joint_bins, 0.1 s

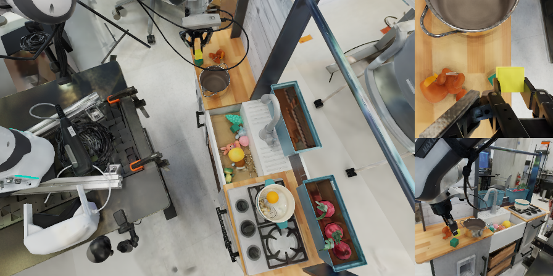R joints 41 73 -22 -59 9 118 -55, 644 287 87, -5 -29 -95, -99 13 2, 29. Camera 450 -341 883, 11 30 -95, 93 -35 0

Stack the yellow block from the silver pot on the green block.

128 129 128 129 128 128 128 1
